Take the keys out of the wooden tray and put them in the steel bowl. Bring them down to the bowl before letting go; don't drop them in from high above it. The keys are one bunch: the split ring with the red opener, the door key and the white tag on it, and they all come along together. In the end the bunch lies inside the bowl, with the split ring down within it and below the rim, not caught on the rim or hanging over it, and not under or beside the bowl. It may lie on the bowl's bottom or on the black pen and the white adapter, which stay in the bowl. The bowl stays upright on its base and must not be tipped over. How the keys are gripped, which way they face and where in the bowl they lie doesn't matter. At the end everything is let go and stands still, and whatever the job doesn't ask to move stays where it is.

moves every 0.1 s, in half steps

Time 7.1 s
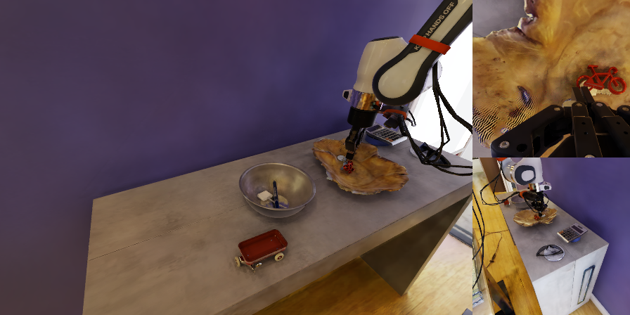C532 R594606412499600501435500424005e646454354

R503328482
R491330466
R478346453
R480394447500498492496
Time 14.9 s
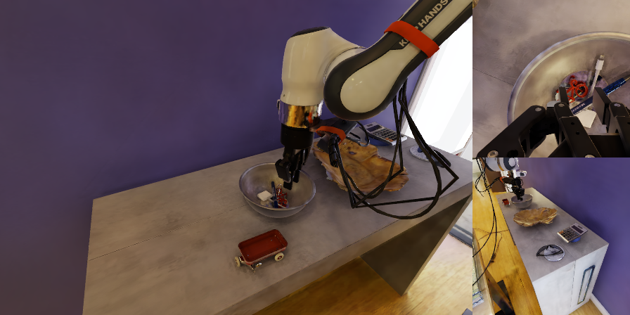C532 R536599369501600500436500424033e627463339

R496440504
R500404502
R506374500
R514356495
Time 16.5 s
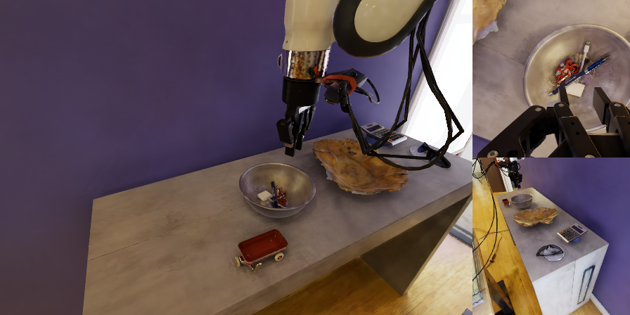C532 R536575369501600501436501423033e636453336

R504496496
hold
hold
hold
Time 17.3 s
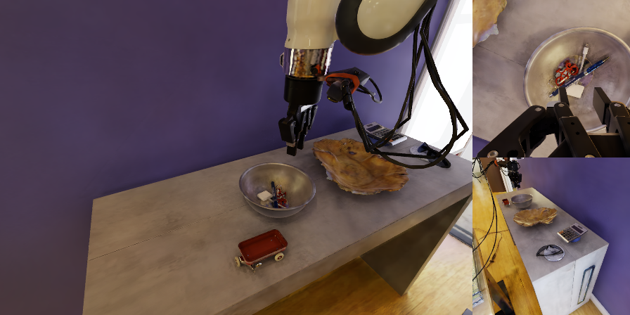C532 R536574369501600500436501423033e636453335

hold
hold
hold
hold
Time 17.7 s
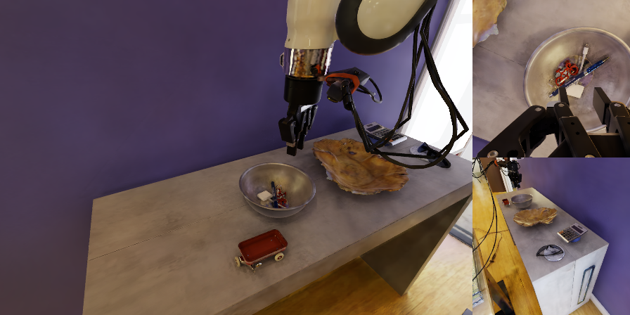C532 R536574369501600500436501423033e636453335

hold
hold
hold
hold
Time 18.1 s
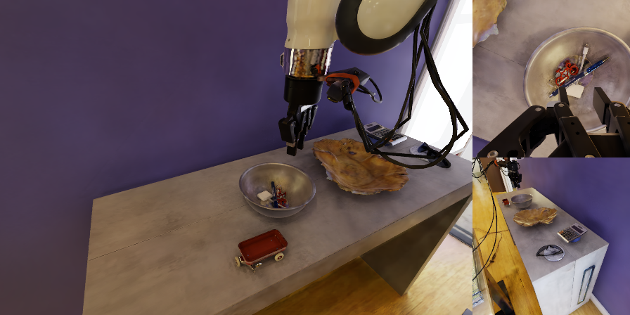C532 R536574369501600500436501423033e636453335

done
